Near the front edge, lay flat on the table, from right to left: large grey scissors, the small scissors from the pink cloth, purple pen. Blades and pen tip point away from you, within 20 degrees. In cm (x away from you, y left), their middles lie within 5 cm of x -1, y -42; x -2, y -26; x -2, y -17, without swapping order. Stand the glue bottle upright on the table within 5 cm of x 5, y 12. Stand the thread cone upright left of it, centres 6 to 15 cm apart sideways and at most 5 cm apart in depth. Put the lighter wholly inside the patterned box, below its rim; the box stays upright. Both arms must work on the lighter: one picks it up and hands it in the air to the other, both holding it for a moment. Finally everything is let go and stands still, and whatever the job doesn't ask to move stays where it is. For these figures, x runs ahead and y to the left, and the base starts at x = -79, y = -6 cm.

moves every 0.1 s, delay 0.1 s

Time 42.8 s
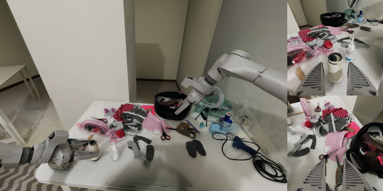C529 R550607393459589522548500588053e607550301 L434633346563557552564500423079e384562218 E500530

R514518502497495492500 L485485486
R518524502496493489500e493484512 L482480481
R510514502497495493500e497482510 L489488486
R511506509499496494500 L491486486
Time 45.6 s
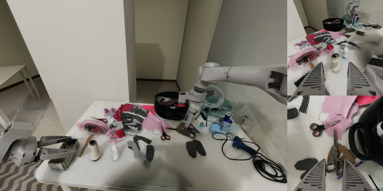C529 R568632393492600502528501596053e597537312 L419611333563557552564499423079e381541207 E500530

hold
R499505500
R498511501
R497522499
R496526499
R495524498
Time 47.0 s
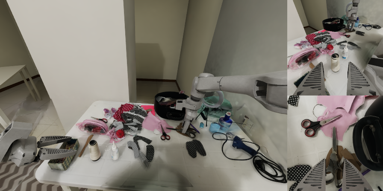C529 R566647394492600502528500596053e593543313 L419611333563557552564499423079e381540207 E500530

R498507499
R498506499
R499504498
R499503499e502497500
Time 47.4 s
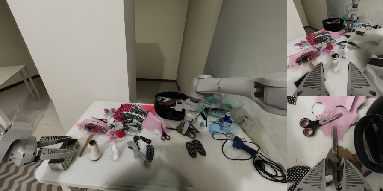C529 R566649394492600502528500596053e592543314 L419611333563557552564499423079e381540207 E500530

R499502499
R500498502
R499498501
hold
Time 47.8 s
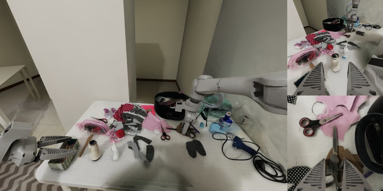C529 R566650393492600502528501596053e592543314 L419611333563557552564499423079e381540207 E500530

hold
hold
R501500500501500500460
R500500500501500500460
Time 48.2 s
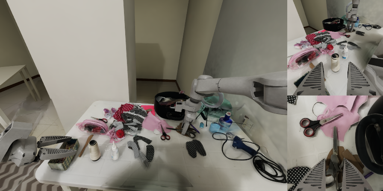C529 R566650393492600502527500596044e592543314 L419611333563557552564499423079e381540207 E500530

R501499500500500500465
R500499500500500500468
R499500500500500500468
R499500500500500500468
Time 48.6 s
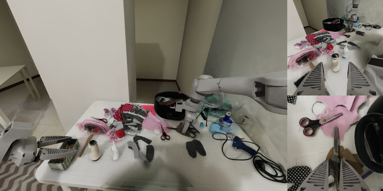C529 R566650393492600502528500596032e593542313 L419611333563557552564499423079e381540207 E500530

R500494499
R501488498
R504485493
R507486488
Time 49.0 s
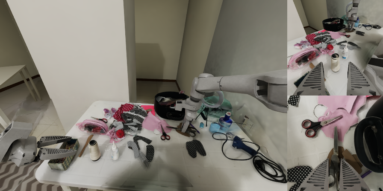C529 R566646392492600502527500596032e595540313 L419611333563557552564499423079e381540207 E500530

R510491486
R510495488
R508498489
R506499492
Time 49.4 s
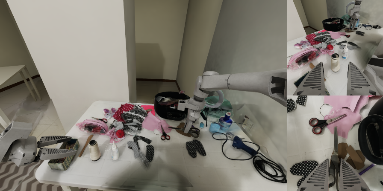C529 R568643388492600502527500596032e600538310 L419611333563557552564500423079e381540207 E500530

R506499493
R505499494
R505500494
R505500495
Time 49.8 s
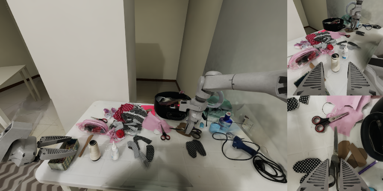C529 R569643385492600502527500596032e603537308 L419611333563557552564500423079e381540207 E500530

R505500494
R504499495
R503500496
R503500498
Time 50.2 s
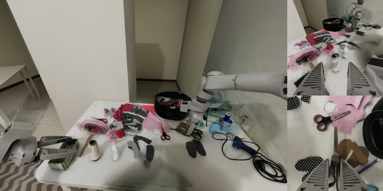C529 R570642384492600502527500596032e605536307 L419611333563557552564500423079e381540207 E500530

R502501499
R502501500
hold
hold
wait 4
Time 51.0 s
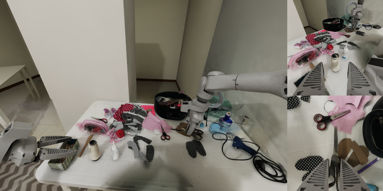C529 R571643383492600502528500596032e606536306 L419611333563557552564500423079e381540207 E500530

hold
R502500494500503499490
R504499490500506499490
R508498484500511500490
R511496481500514500490
R514498475500516499490
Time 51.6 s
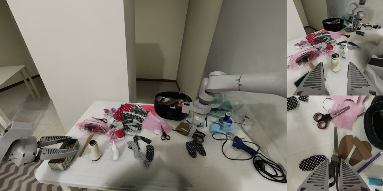C529 R573642378493600503541500591032e609536303 L419611333563557552564500423079e381540207 E500530

R514499474499516499490
R515500473499516499490
R514500474499515499490
R514501475499514498490
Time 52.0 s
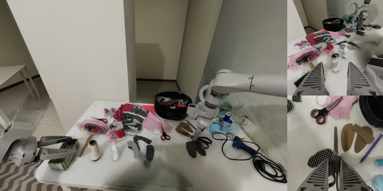C529 R577641368495600504560500580032e614538298 L419611333563557552564500423079e381540207 E500530

R513501478499513499490
R511503480499510499490
R510503483499508499490e506497493
R508502486499507499490e506492495
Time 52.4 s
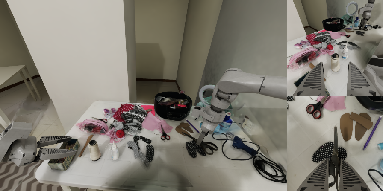C529 R580641361496600504571500571032e617540294 L419611333563557552564500423079e381540207 E500530

R507495497501506499490
R506495498501506500490
R507498492500507500490
R508500489500507499490
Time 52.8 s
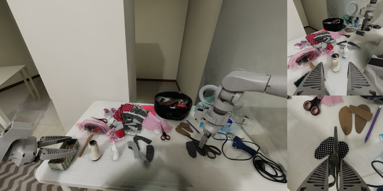C529 R582641357497600504577500564032e618539292 L419611333563557552564500423079e381540207 E500530

R508499490500507499490
R508498491500507500490e507490492
R508498491500507499490e507488492
R506493499502508500490
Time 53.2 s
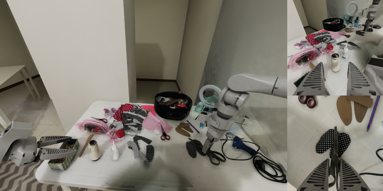C529 R585642350498600501583501555032e621537288 L419611333563557552564500423079e381540207 E500530

R506494497502508500490
R508497491501509500490
R508498489501509499490
R509498488501510499490e508490486
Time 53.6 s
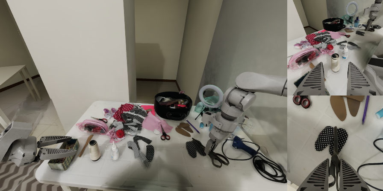C529 R587641346499600502589500545032e624535284 L419611333563557552564500423079e381540207 E500530

R509497487500511500490e508489484
R509490494502513500490
R510493489502514500490
R512499481501516500490
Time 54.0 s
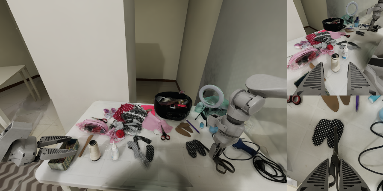C529 R590640340499600501595500531032e626533278 L419611333563557552564500423079e381540207 E500530

R512501480500516500490
R510501486500511500490
R506507494501506500490
R502512498501504500490
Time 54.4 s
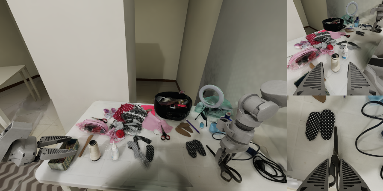C529 R594641333500600501599500514032e629534269 L419611333563557552564500423079e381540207 E500530

R501513497e500497498
R501511497500502500490e500496499
R500501510503502500490
R501503507
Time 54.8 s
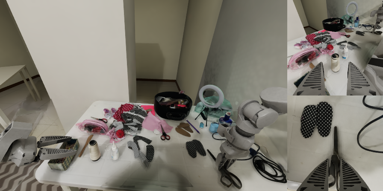C529 R594646331500600501599500510032e629534267 L419611333563557552564500423079e381540207 E500530

R501505502
R500506500
R500507500
R500507501
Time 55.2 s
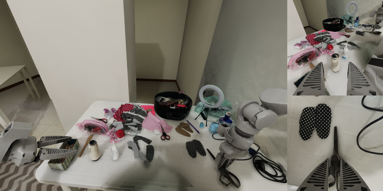C529 R595648331500600501600500510032e629534267 L419611333563557552564500423079e381540207 E500530

R500505501e499494504
R500502501e500494503
R500500500 B500500500
R500500500500500500490
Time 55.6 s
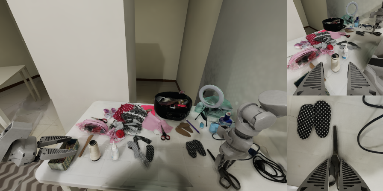C529 R595649330500600501600500510032e629534267 L419611333563557552564500423079e381540207 E500530

hold
hold
hold
hold
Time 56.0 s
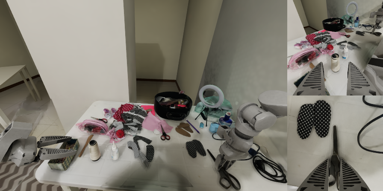C529 R595649330500600500600500509032e629534267 L419611333563557552564500423079e381540207 E500530

R500500501500500500514
R500500501500500500512
R500500500500500500511
hold
hold
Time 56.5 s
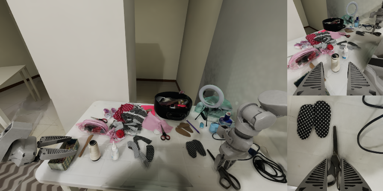C529 R595649330500600500600500509042e629534267 L419611333563557552564500423079e381540207 E500530

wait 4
R500491500
R500482500
R495470507
R490462513502500500500
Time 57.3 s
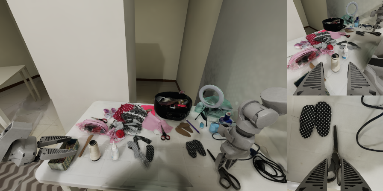C529 R594644329500600499600500509042e629533267 L419611333563557552564500423079e381540207 E500530

R482472522504499500500
R476484527504499500500
R474491525504500500500e494481524
R474494526504500500500e493479526
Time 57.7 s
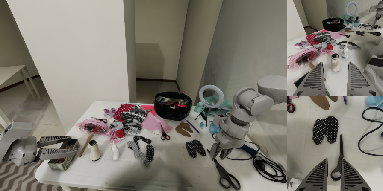C529 R587636335500600502600500509042e628530272 L419611333563557552564500423079e381540207 E500530

R472490536506499500500
R472495531504500500500
R472499526503500500500
R472501525503500500500
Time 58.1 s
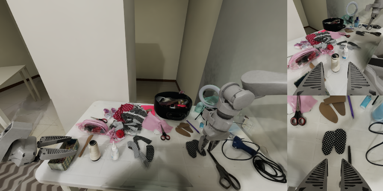C529 R576634347500600507600500509042e625524282 L419611333563557552564500423079e381540207 E500530

R472501524503500500500e485485526
R472501524503500501500e484484526
R472497530505499500500
R473497528504499500500
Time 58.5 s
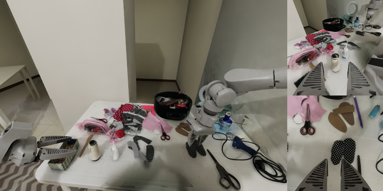C529 R564634357499599512600500509042e618519294 L419611333563557552564500423079e381540207 E500530

R472500525503500500500
R472501525503500500500
R472501524503500500500
R472501524503500500500e477492522
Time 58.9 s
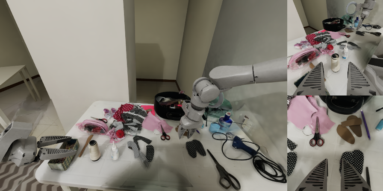C529 R553633367499599516600500510042e611518303 L419611333563557552564500423079e381540207 E500530

R472501525503500500500e476492521
R473499527504499500500
R474499524504499501500
R478501518
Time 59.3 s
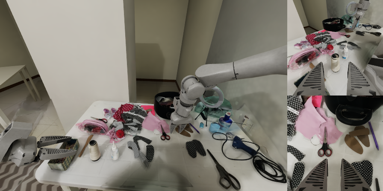C529 R544633376498598520600500510042e603517309 L419611333563557552564500423079e381540207 E500530

R482501515502500500500
R485501512
R489501510
R494500507e492495504
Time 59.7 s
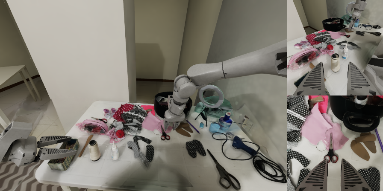C529 R538633381498598522599500510042e598518313 L419611333563557552564500423079e381540207 E500530

R495500505501500500500e494494503
R494498507
R494498508
R495499507
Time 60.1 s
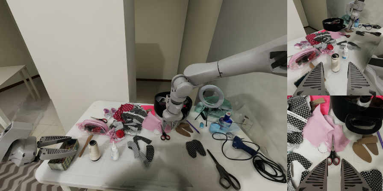C529 R535633383498597523599499510042e595517315 L419611333563557552564500423079e381540207 E500530

R495500505
R494500504501500501500
R494500504
R496500504
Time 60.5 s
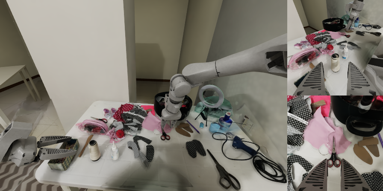C529 R534633384498597523600500510042e594517315 L419611333563557552564500423079e381540207 E500530

R498500503
R498500502
R498500502
R499500502
R499500502
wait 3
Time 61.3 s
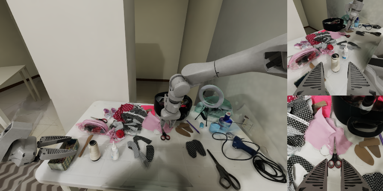C529 R533633385497597524600500510042e593517316 L419611333563557552564500423079e381540207 E500530

hold
R500505502
R500511503
R500520504
R500525505
R500524503
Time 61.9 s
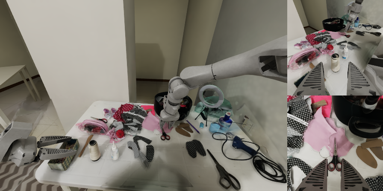C529 R532638387497597524600501510042e592520317 L419611333563557552564500423079e381540207 E500530

R501520502
R501516502
R501513502
R501511501
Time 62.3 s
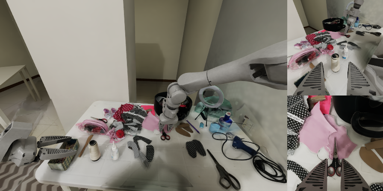C529 R532645389497597524600501510042e589525318 L419611333563557552564500423079e381540207 E500530

R502509501
R502508501
R502507501
R502507500
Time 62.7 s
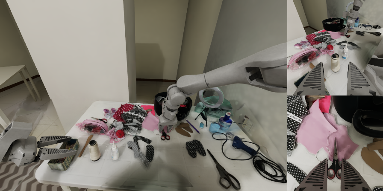C529 R532648389497597524600501510042e588527318 L419611333563557552564500423079e381540207 E500530

R502507500
R502506500
R502504500
R502502500
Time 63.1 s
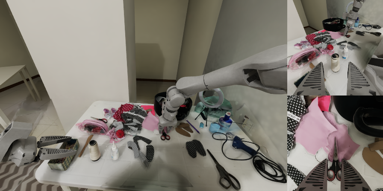C529 R532650389497597524600501510042e588528318 L419611333563557552564500423079e381540207 E500530

R502501500
R502501500
hold
hold
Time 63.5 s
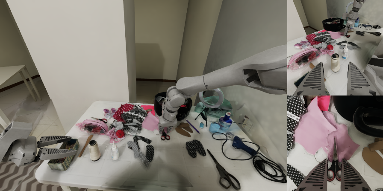C529 R532650389497597524600500510042e588528318 L419611333563557552564500423079e381540207 E500530

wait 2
R500501500500500500460
R500501499500500500460
R500500499500500500476
R500500500500500500477
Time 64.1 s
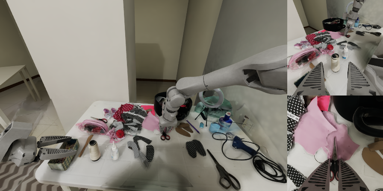C529 R532650390497597524600500510024e588527318 L419611333563557552564500423079e381540207 E500530

R500500500500500500477
R500494499
R500489499
R503481496
R504475492
R504477491
